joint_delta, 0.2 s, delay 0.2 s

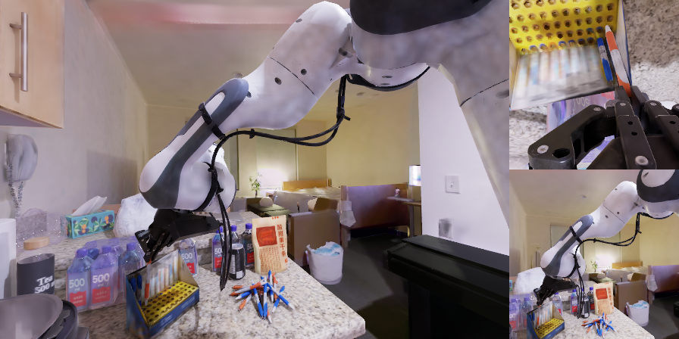R joints -5 13 19 -123 16 168 -14, 671 164 198, 48 25 -84, -25 96 14, 9. Camera 113 326 417, 70 -71 1, -71 -70 -2

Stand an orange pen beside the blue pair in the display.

R519527484528470498519491
